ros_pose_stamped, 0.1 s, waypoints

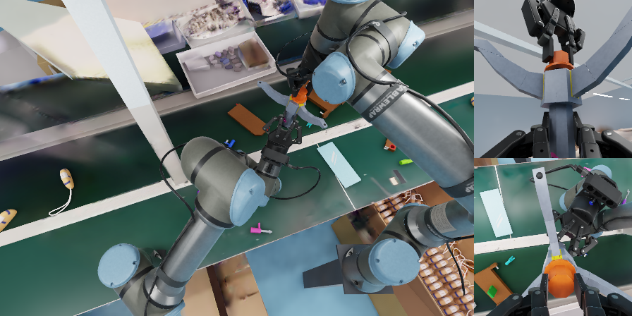R 441 -141 420, 5 12 -99, -22 97 11, 36. L 444 -129 321, 75 -38 54, -37 -92 -13, 32. Camera -80 39 1008, 46 1 -89, -1 -100 -2
right_pose: {position: {x: 0.4408, y: -0.1407, z: 0.4200}, orientation: {x: -0.110, y: 0.992, z: 0.059, w: 0.031}}
right_gripper: {position: 0.0364}
left_pose: {position: {x: 0.4436, y: -0.1288, z: 0.3215}, orientation: {x: 0.457, y: -0.147, z: 0.866, w: 0.137}}
left_gripper: {position: 0.0316}

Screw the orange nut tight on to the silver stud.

right_pose: {position: {x: 0.4406, y: -0.1414, z: 0.4201}, orientation: {x: -0.114, y: 0.991, z: 0.056, w: 0.031}}
right_gripper: {position: 0.0456}
left_pose: {position: {x: 0.4437, y: -0.1289, z: 0.3221}, orientation: {x: 0.457, y: -0.146, z: 0.867, w: 0.138}}
left_gripper: {position: 0.0009}
